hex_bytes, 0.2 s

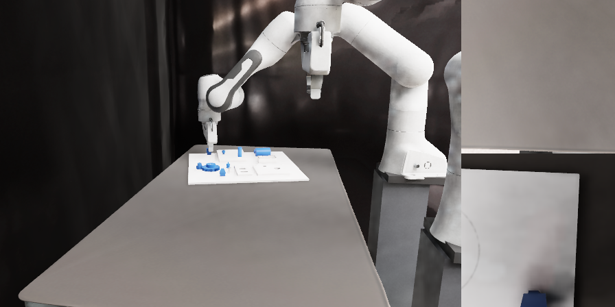R -83 340 1503, 1 100 0, -15 1 99, 18. L 166 59 781, -1 100 2, 12 -2 99, 78. Camera 374, 0 23 97, 100 0 0

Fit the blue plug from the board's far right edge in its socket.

7FF7FF7FA8017FF7FADDF800800800800800800000
